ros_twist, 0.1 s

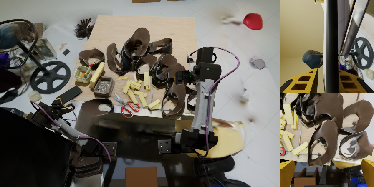R 276 -274 297, 46 1 -89, -2 -100 -2, 93. L 321 513 21, 98 13 -15, -15 -3 -99, 18. Camera -145 -29 963, 47 0 -88, -4 -100 -2

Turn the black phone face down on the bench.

right_twist: {linear: {x: 0.000, y: 0.000, z: 0.000}, angular: {x: 0.00, y: 0.00, z: 0.00}}
right_gripper: {position: 0.093}
left_twist: {linear: {x: -0.001, y: 0.000, z: -0.031}, angular: {x: -0.03, y: -0.02, z: 0.04}}
left_gripper: {position: 0.026}
